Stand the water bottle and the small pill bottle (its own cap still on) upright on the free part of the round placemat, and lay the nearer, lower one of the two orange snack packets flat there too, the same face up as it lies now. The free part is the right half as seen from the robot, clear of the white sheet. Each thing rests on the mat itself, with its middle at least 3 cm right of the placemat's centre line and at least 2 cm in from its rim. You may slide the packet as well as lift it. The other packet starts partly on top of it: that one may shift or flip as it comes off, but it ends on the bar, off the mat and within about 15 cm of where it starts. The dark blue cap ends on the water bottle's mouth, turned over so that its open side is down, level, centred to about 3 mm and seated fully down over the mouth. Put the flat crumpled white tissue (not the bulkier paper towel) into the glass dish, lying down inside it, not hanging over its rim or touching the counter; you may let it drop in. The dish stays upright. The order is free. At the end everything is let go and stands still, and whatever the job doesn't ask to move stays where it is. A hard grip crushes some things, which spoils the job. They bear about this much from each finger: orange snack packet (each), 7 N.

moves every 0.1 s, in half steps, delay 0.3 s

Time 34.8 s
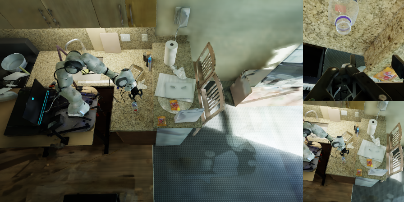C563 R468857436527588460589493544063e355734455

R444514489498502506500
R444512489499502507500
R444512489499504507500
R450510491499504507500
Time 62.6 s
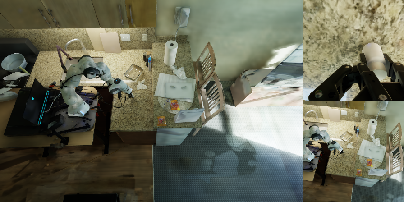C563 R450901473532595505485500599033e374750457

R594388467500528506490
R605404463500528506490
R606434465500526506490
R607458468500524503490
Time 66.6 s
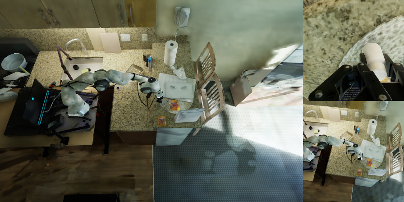C563 R530875441530595488534501594033e396781445

R512500505
R506498505
R502498504
hold
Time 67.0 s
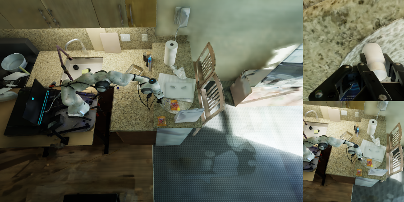C563 R531878441529595490535500594033e397783444

hold
hold
hold
hold
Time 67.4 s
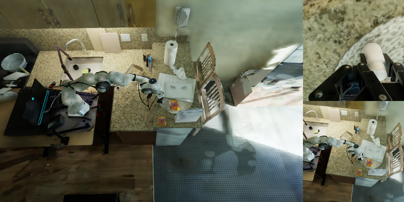C563 R532878442529595490534499594033e397784444

hold
hold
hold
hold
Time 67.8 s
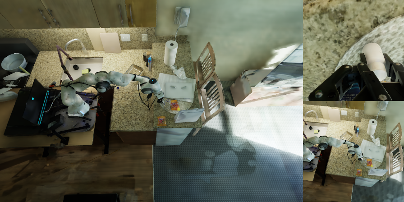C563 R532878442529595490534499594033e397784444

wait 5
R497498500500500500522
R497498500500500500522
R497498500500500500522
R497498500500500500516
R498498499500500500507
hold
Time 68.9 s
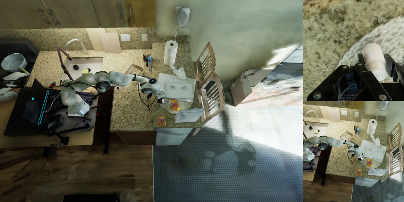C563 R531878442529595490534499594047e397784444

hold
hold
hold
hold
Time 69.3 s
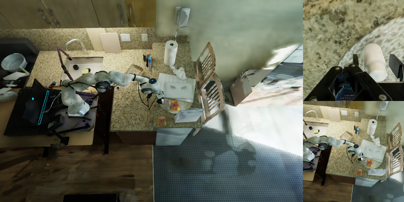C563 R531877442529595490534499594055e397783444

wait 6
R478484510499488502500
R455470522496474505500
R443464527498470506500
R427462543496464507529
R419468552495460509529
R426476547495466509527
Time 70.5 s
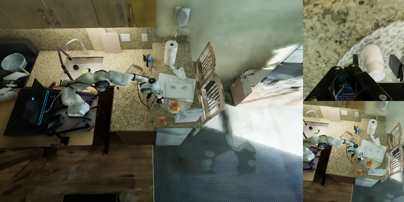C563 R529875443529595492525501597055e395779445

R425486554493464508518
R429492558492462506509
R438496554493464505500
R436496559493462505500
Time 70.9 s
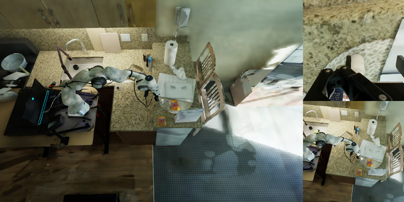C563 R519871452527596496507502600083e391768446

R438494560493462505500
R444494553493464505500
R443492557493464505500
R444492560493462505500
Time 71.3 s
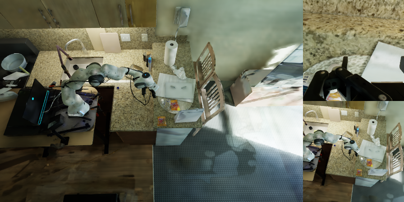C563 R510872462524597499488504599084e387762448

R450492552492464503500
R449492556492462503500
R448492558492462503500
R453494552493464502500
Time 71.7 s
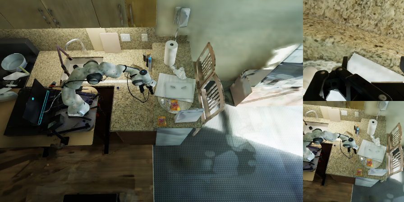C563 R502872473520598502469505595084e384757449

R450492555493464505500
R449492556493462505500
R456492549492464503500
R451492551492464503500
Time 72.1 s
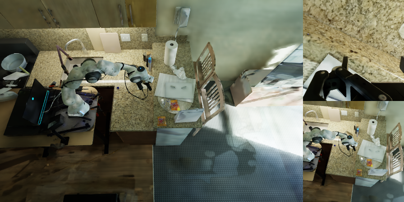C563 R494872483518598504451505587084e381754450

R449492554490462505500
R451492548492466506500
R450492552492464506500
R450492552492462506500
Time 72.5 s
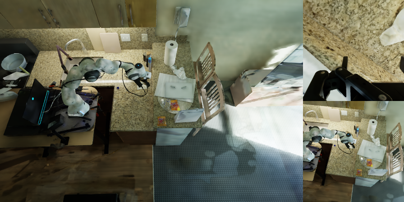C563 R486872494515599505435506576084e379752452

R455492546490466505500
R453496549490462505500
R453502552489460507500
R463502540490466505500
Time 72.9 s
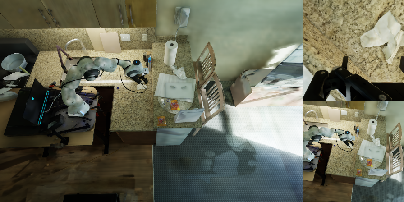C563 R478872504511599506422505562084e377751453

R469516536490462505500
R474532533491458508500
R481556526491454508500
R493572520491456508500
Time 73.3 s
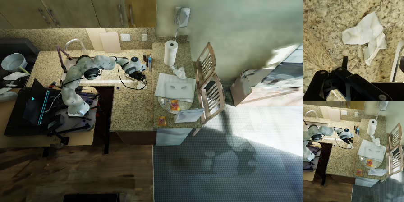C563 R470873513507600505411504545084e376751455

R507572511493464505500
R520566504495470503500
R530556502496476502500
R537546503497482500500
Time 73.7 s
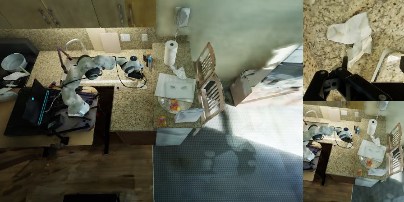C563 R462880517502600503403501523084e378753456

R537538503497486500500
R537534503497490500500
R536530501497490500500
R534528500497492500500
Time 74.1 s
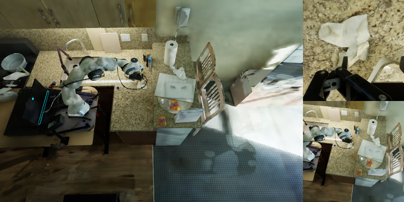C563 R462887517500600501401500512084e380757458

R534526500499492502500
R533526499499494502500
R533522499
R531516498
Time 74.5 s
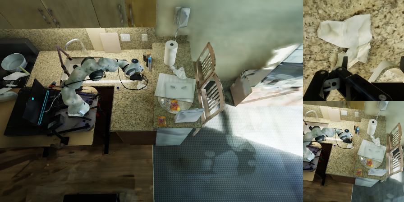C563 R462891517499600501400499506084e382760458

R530512499
R530508499
R530506499
R530506496
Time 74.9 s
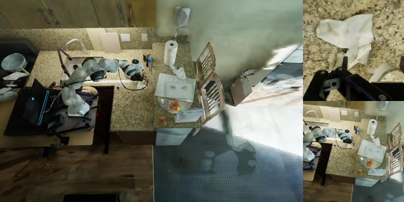C563 R463892517499600501400499504084e383762458

R528506498
R526502501
R517498504
R508496507
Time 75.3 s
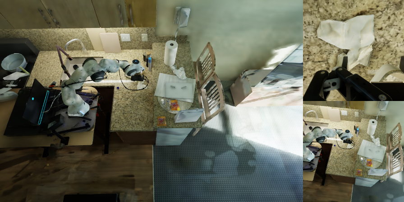C563 R464893516498600500400498504084e384763458

R500496506
R497496503
R496498499
R497498497
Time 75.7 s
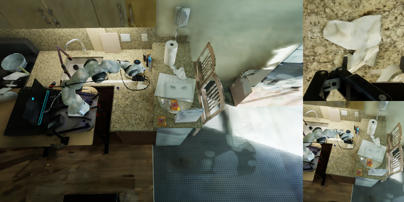C563 R467894517499600501400499504084e386765458

R497498497
R497498497
R497498497
R497498497
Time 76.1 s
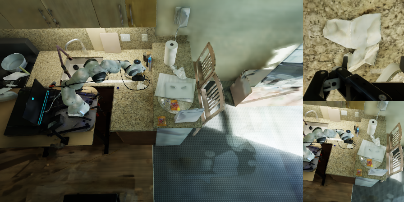C563 R466894517499600500400499505084e386765457

R497498497
R497498497
R497498497
R497498497
R497498497
R497498497
R498498496
R498498496
R498528499510502498500
R499550504520502498500
R502552507523504498500
R504560511525504498500
R507558516527502499500
R507554522527502499500
R507546522524500500500
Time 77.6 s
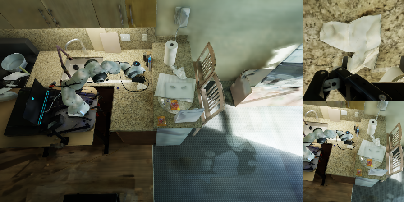C563 R466899516500600505400500507084e387767456

R509538521520500498500
R509532521517498499500
R509526521514498499500
R510526519513498500500
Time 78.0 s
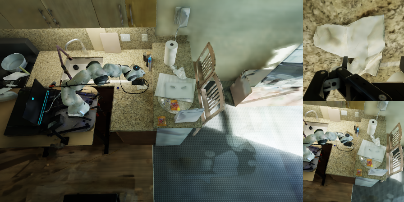C563 R465906516500599511400499508084e389770454

R511526518511498499500
R514528517511500499500
R516524519511500499500
R517520517511500499500
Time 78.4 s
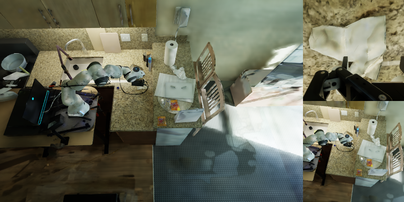C563 R465909517500599512400499508084e390772454

R518514518511500499500
R521510518511498499500
R521510518511498499500
R521510518511498499500
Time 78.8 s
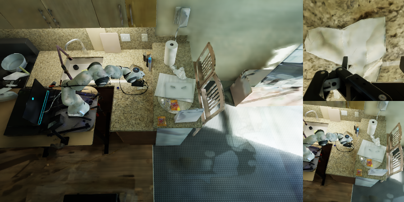C563 R464910517500599512400499508084e391773454

R518510516510500498500
R514510512507500498500
R506508508
R499506504
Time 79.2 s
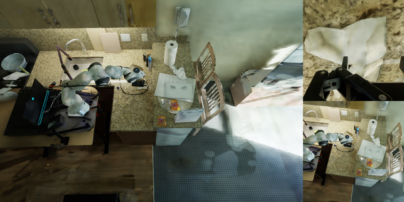C563 R466911518500599516400499508084e391774453

R496504502
R494504500
R494504500
R494502500
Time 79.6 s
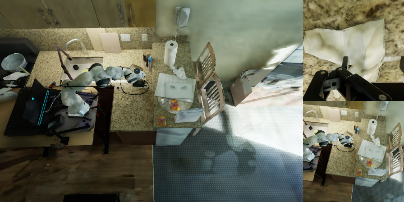C563 R467911519501598518400500508084e392776453

R494502500
R494502500
R494502500
R496502499
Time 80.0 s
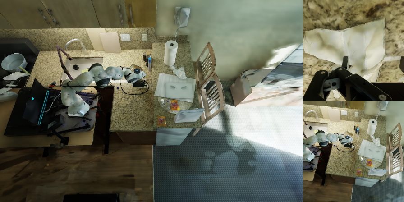C563 R467911519501598518400500508084e392776453

R496502499
R496502499
R496502499
R496500499
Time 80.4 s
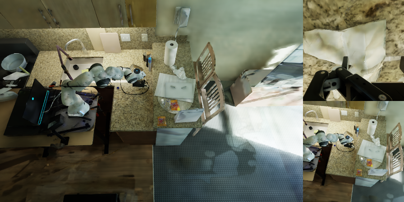C563 R467911519501598518400499508084e392776453

R497500497
R497500497
R497500497
R497500497
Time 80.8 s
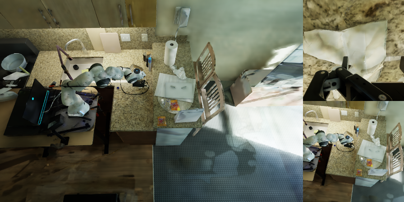C563 R467912519501598518400499508084e392776453

R497500497499500502460
R497500497499500502460
R495502496499500502460
R490508497499500502460
R484512494497500503460
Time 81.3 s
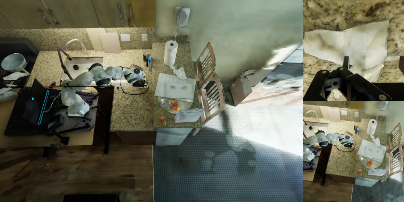C563 R468911519502598518400500508072e392775453

R482516493499500504460
R482520490498500506460
R485522487496500505460
R489526482496500505474
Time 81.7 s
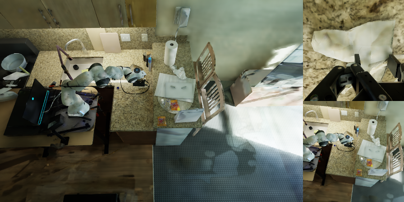C563 R469909520502598519400501508040e392775453

R489528482497502503481
R490530481497502503484
R496526480497502503491
R496526480497502503491
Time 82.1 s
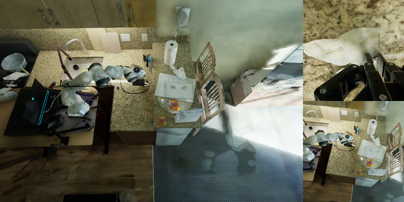C563 R467908521502598519400500507009e392774453

R496526480497502503491
R496526480
R496526480
R496526480
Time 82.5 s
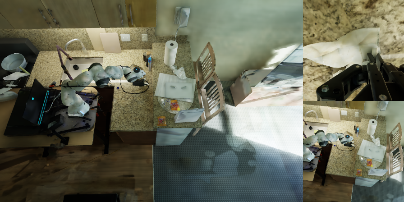C563 R467908521501598519400500507009e392774453

R496524480
R496524480
R496524480
R496524480
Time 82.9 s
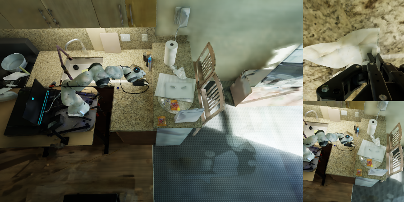C563 R467908521501598519400500507009e392774453

R496524480
R496524480
R496524480
R496524480
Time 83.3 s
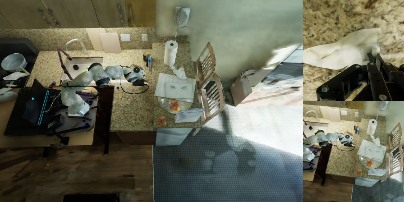C563 R467909521501598519400500507009e392774453

R497524482
R497522482
R497522482
R497504479497518503491
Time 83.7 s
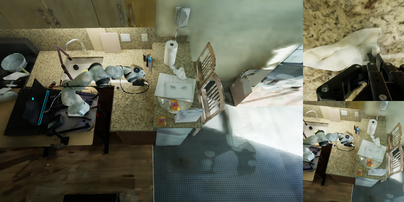C563 R467909521501598519400500507009e392774453

R498486477497534503491
R498466475496548502491
R498448472496554499491
R498430472494558498491
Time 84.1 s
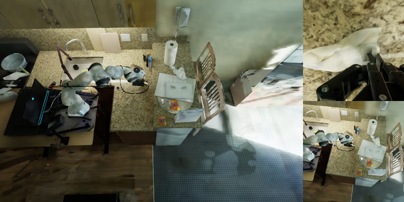C563 R467909521501598519401499512009e391774454

R499414473494560498491
R501404474497560497491
R501398474497560497491
R499400473497560497491
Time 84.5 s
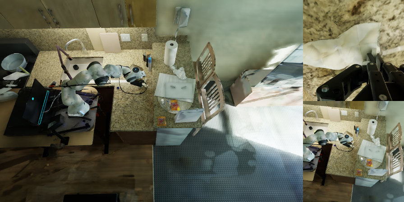C563 R467906520504598518407497537009e389770456

R497402473497560497491
R494406476497560497491
R491408479497560497491
R489412482498562499491
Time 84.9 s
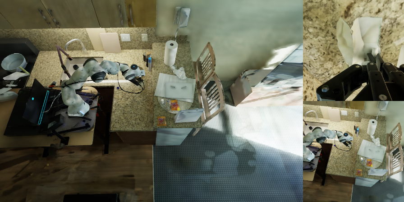C563 R467896519509598515421498561009e383762459

R487414484497562500491
R485420487497562500491
R482422490497560500491
R480428496499560502491
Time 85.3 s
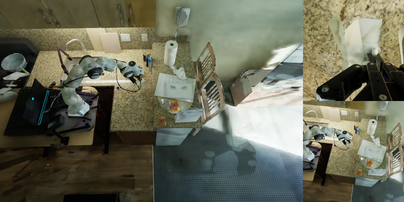C563 R467887519514598512441499581009e377756462

R477432499499560502491
R477436502499562502491
R475438505499562502491
R474444509499562502491
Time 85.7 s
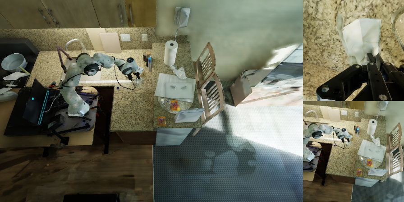C563 R466880521517598507466499594009e371752466

R475446513499562502491
R477450517499560502491
R479454521499560502491
R481458528497560500491
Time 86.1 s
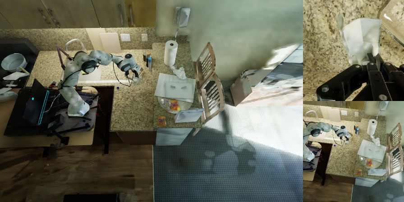C563 R462876525517598502494499600009e366751469

R480460533497562500491
R480466538497562500491
R483472541497562500491
R486478544497562497491
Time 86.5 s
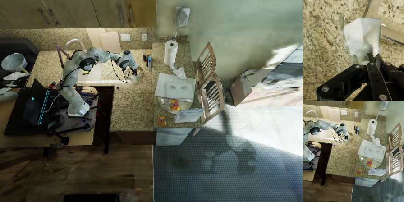C563 R458873530516599498521499598009e362750473

R489482546497562497491
R488484548497562497491
R488484551497562500491
R490486549497562500491
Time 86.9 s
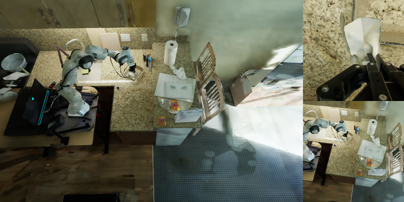C563 R452871537515599493548499588009e359752478

R491486548498562499491
R495496543497560497491
R495504540497558497491
R502520528497544497491
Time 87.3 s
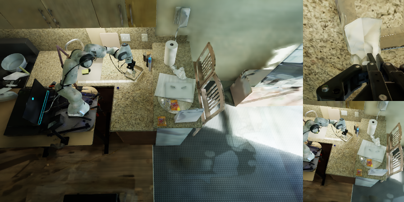C563 R448872545512599489570500571009e357755483

R510528516498528499491
R515530507497516500491
R517524502498512499491
R519516503498510499491
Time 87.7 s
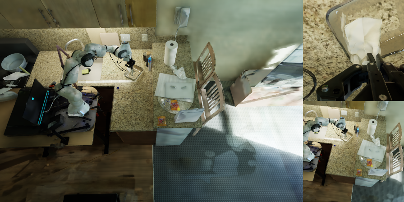C563 R445876550510599487583499555009e357760487

R519508503500508497491
R519504506501508498491
R519502506503508497491
R518502507503508497491
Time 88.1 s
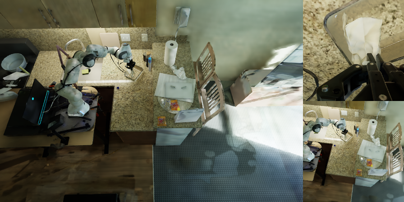C563 R444882550509598484584501554009e358764489

R518502507503508497491
R518498507503508497491
R518492507504508498491
R518486507504506498491
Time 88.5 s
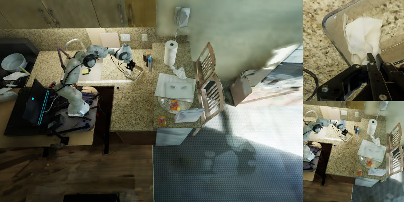C563 R444885550509598484584501553009e358766490

R518484507504506498491
R518482507504506498491
R518484507504506498491
R515486505504506498491
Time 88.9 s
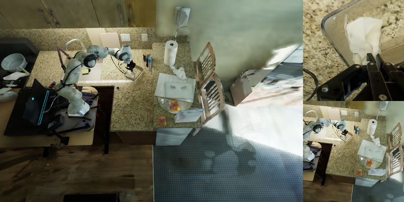C563 R445886550509598484585501553009e359767490

R509490502
R502496501
hold
R494500500
